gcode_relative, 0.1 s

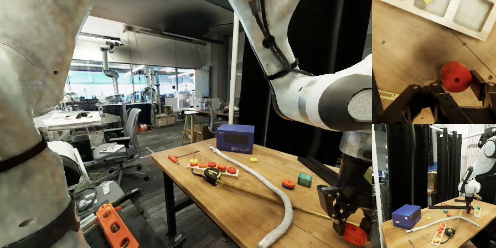R 488 -334 35, -1 1 -100, -58 81 1, 36. Camera 64 -308 327, 63 75 -20, 76 -65 -3

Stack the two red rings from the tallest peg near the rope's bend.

G91 G1 X0.1 Y-0.1 Z-2.8 A0.0 B0.0 C0.0 S0.4
